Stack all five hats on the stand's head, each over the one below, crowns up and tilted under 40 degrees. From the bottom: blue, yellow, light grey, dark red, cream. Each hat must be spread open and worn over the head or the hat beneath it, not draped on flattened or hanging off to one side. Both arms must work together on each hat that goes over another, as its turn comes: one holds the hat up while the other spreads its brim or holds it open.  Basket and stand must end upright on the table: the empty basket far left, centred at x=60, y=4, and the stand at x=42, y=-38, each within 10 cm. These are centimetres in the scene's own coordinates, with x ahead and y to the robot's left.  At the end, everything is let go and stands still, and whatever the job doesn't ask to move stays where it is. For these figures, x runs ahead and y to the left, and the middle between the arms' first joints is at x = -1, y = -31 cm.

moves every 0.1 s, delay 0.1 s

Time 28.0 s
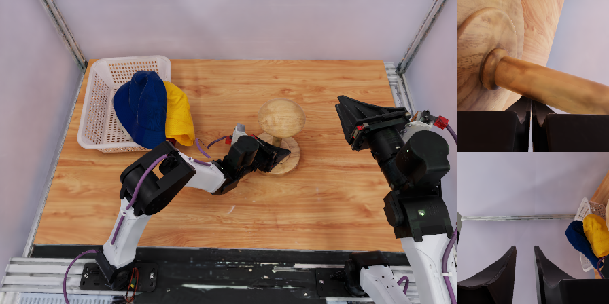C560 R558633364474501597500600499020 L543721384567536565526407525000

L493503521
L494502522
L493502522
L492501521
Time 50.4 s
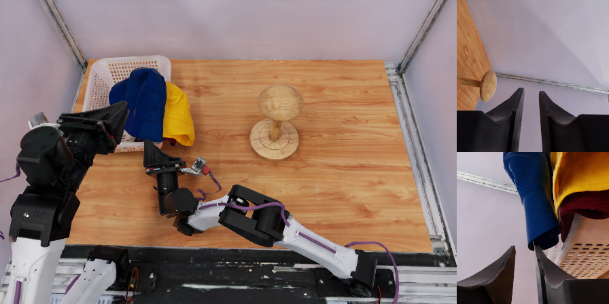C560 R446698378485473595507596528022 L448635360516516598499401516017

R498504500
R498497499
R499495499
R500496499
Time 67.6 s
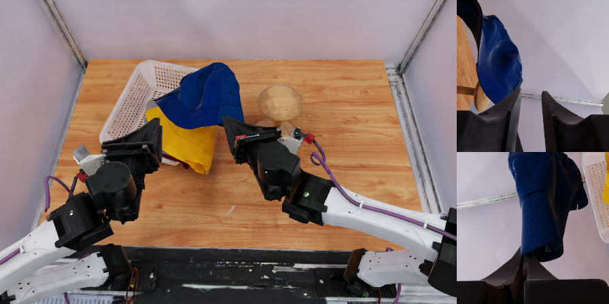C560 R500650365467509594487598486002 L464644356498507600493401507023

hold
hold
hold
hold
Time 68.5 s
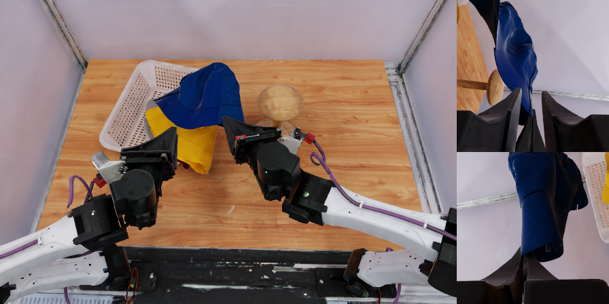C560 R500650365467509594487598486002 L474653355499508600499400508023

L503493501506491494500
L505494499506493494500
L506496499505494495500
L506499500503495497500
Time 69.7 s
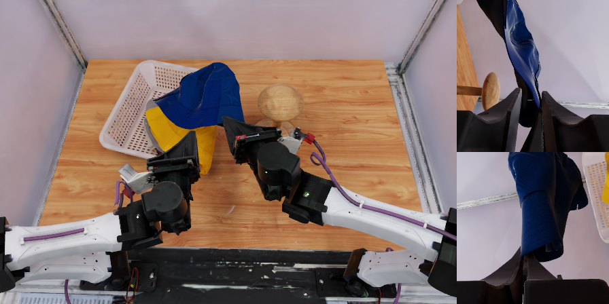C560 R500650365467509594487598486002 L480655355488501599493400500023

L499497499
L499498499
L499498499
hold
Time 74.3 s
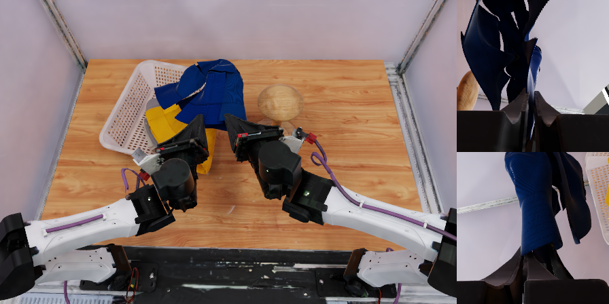C560 R502649366470507595484598487002 L484655368493502600474404500006

R494505495499497498498 L489467510489499501495
R492506494499496497498 L488473508492498497495
R491506494498495497499 L489480506496497494495
R491506493498494497499 L491488504500496491495
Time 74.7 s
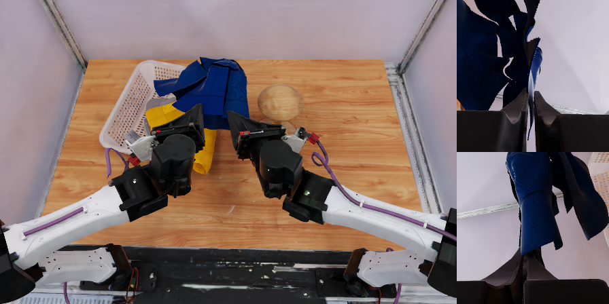C560 R503649367473507596484598489002 L483649370495515599484402514006

R491505493498494498499 L493488503502496490495
R491502494499495500499 L493485504503495489495
R492499494500495501499 L493483504504495489495
R492498495500495501499 L494482504504496489495
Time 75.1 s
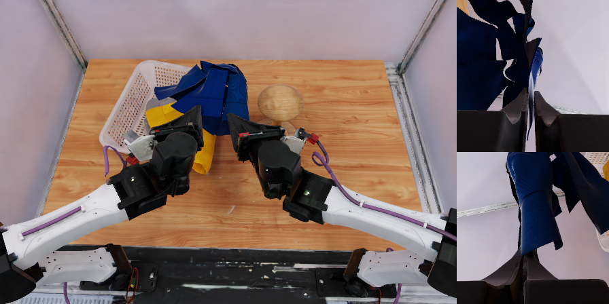C560 R503650367472509596487598487002 L483651370494517598485402516006

R492498495500496501499 L495482503504496490495
R493498495500496501499 L495483502504497491495
R493498495500496501499 L497485501504497492495
R493498495500496501499 L498489501503498494495
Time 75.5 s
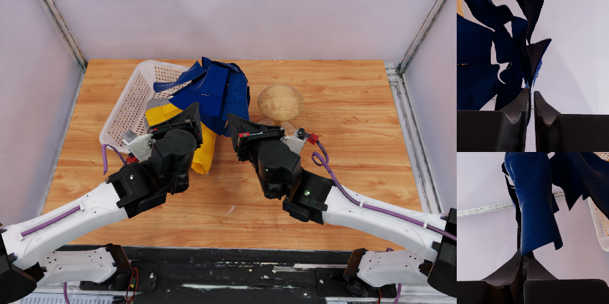C560 R503650367472509596487598487002 L482649371492516598480403514006

R493498496500496501499 L500491500503499495495
R494498496500496501499 L501491500503500496495
R494498496500497501499 L501492500503500496495
R494498496500497501499 L501493500502500496495
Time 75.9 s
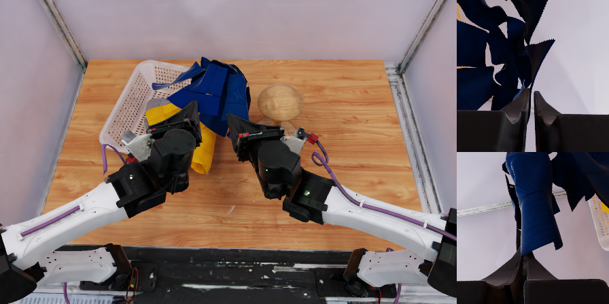C560 R503650367472509596487598487002 L481648371491515598479403513006

R494498496500497501499 L501493500502500497495
R494498496500497501499 L501494500502500497495
R494498496500497501499 L501494500502500497495
R494498496500497501499 L501494500502500497495
R494498496500497501499 L501494500502500497495
R494498496500497501499 L501494500502500497495
R494498496500497501499 L501494500502500497495
R494498496500497501499 L501494500502500497495
R494498496500497501499 L501494500502500497495
R494498496500497501499 L501495500502500497495
R494498496500497501499 L501495500502500497495
R494498496500497501499 L501495500502500497495
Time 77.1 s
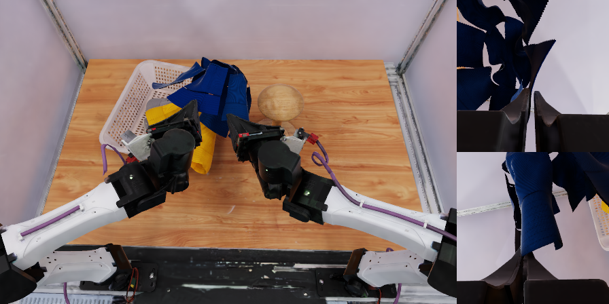C560 R503650367472509595487598487002 L481647371491515599478403513006

R494498496500497501499 L501495500
R494498496500497501499 L501495500
R494498496500497501499 L501495500
R494498496500497501499 L501495500
R494498496500497501499 L501495500
R494498496500497501499 L501496500
R494498496500497501499 L501496499
R494498496500497501499 L501496499
R494498496500497501499 L501496500
R494498496500497501499 L501496499
R494498496500497501499 L501496499
R492482494503499494499 L499483499504503491495
R490465492506501488499 L496471498507505485495
R489452491508504482499 L495460498511508479495
R491453492509507478499 L497454497514511475495
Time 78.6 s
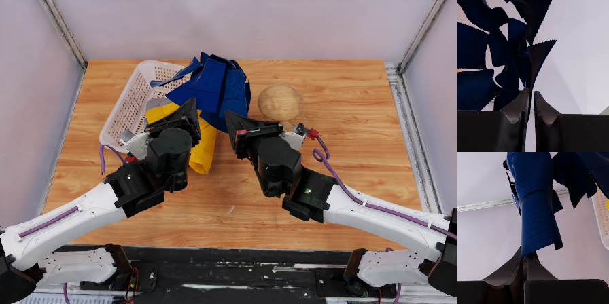C560 R501643365471506595491599491002 L480644371492512599473404510006

R500468495508509474498 L506463499516513475495
R509482499508511472498 L514475501517512477495
R522500502507512470498 L527494505517511478495
R529511504507513469498 L536505507517510478495
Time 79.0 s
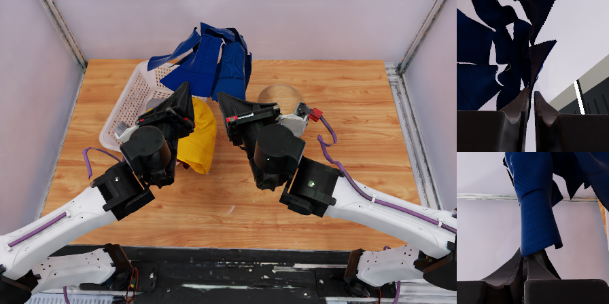C560 R499626363475499597507600503002 L480631371502498600452412499006

R538516506507514469498 L543511508517509477495
R543520507508515470498 L545510506518509476495
R546522509508515470498 L544509503518508476495
R547522512508515471498 L541508502517507476495
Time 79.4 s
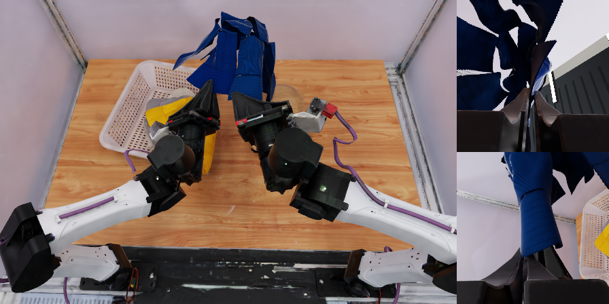C560 R509626362482493598533594513002 L495636376506481598433426490006

R536520511504514477498 L526505498513505482495
R536521512504513479498 L525504499512504484495
R538520513505513481498 L528503500512504485495
R535520513504512486499 L525502501509504489495
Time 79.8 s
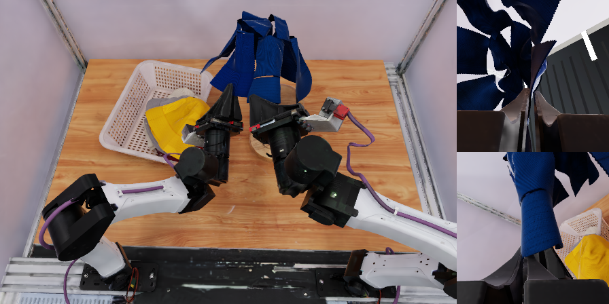C560 R515628362485490598550585517002 L504640378505470595421441485006

R534528513504512488498 L523511501506502492495
R531534513504512490498 L517517500502500496495
R530547515504512494498 L516528502497498500495
R528554515503512496499 L512537502494496503495
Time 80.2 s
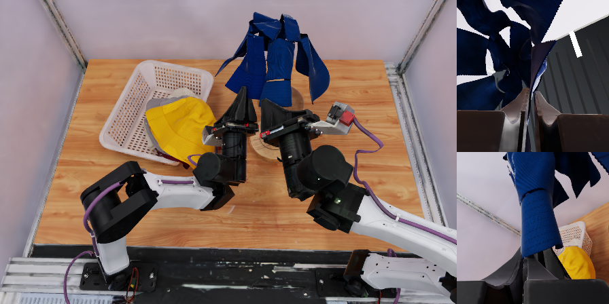C560 R521634363486484598560577521002 L511646379502465594415450484006

R523543513502510499499 L504527500494496504495
R522542512502510500499 L501528500494495506495
R522546513501510500499 L500532501493494507495
R522545513500511500499 L500532502493494507495
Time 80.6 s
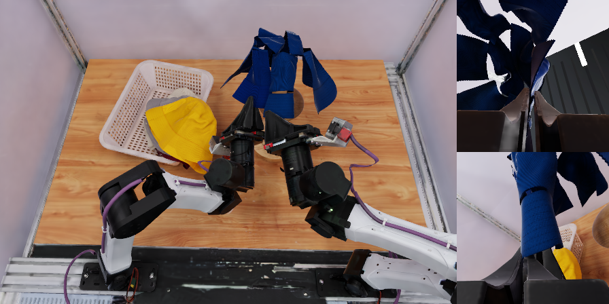C560 R523646364486477596561575527002 L515656380500472596417447485006

R522548513499511499499 L499536502492492507495
R522544512500510499499 L497532502492492507495
R523542511500510499499 L498530500493492506495
R523534510499510499499 L498522500495494506495
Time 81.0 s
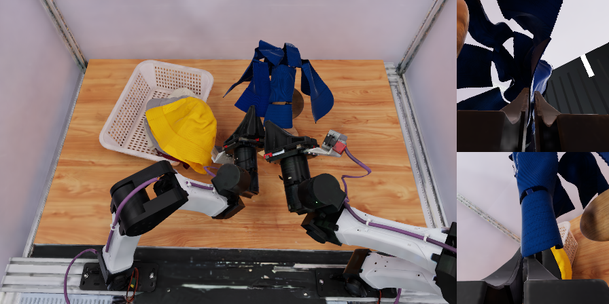C560 R524657365485475596562573529002 L515667381494480598420442484006

R523528509499510499499 L499517499496494505495
R523523508500510500498 L500512499497495504495
R523523509500509500498 L503511498497496504495
R523523509499509500498 L503511498497496504495
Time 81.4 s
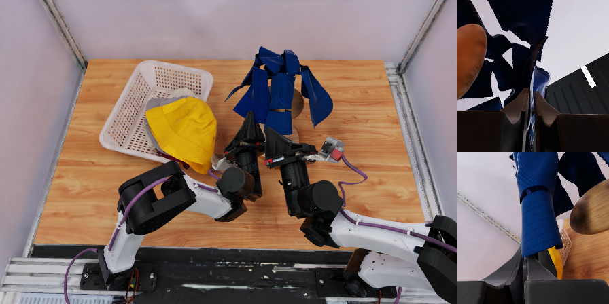C560 R524661365485474595563571530002 L514672382488484598421441481006

R523521509499509501498 L503510498497497505495
R522519508499509501498 L504508498498498505495
R522519508499509501498 L504508498498498505495
R523519508499510501498 L505509498498499505495
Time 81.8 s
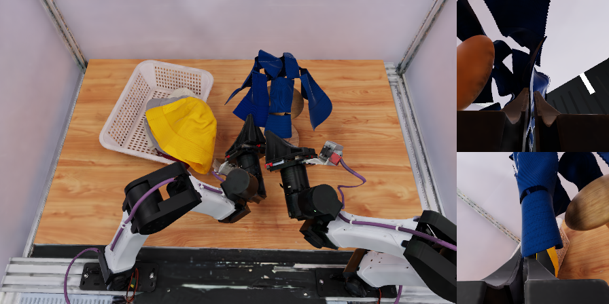C560 R525665366483472595564570532002 L514676382483488598422441479006

R523516508499510501498 L505506498499500505495
R523513508498510501498 L505503497499501506495
R523510508498510502498 L506500497500502506495
R523509509497510502498 L507499497500503506495
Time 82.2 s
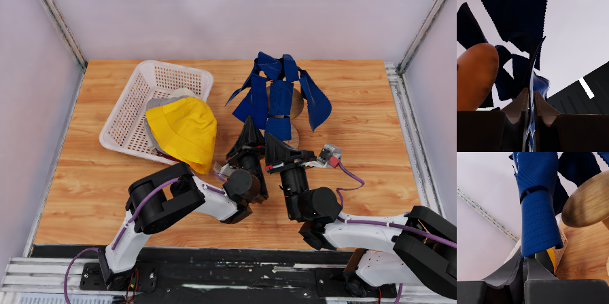C560 R525667365483471594564569533002 L513677382480489597422441477006

R523509509497510502498 L507499497501504506495
R523510509497510502498 L508499497501504506495
R520509507497509502498 L507499497501504506495
R516507505497508502498 L506500498500503506495
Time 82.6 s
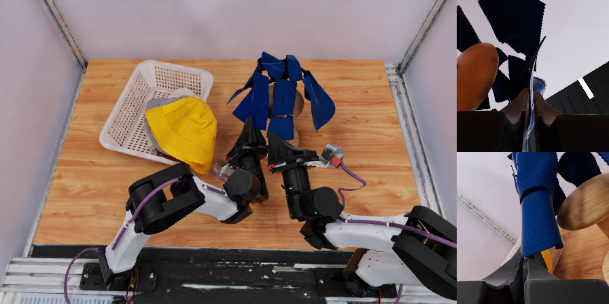C560 R527668366485471594565569532002 L514677382481489597423440478006

R512506505497507502498 L504500498500502505495
R510505505497506502498 L503500498500502504495
R508505504497505501498 L501501499
R505504503498504500498
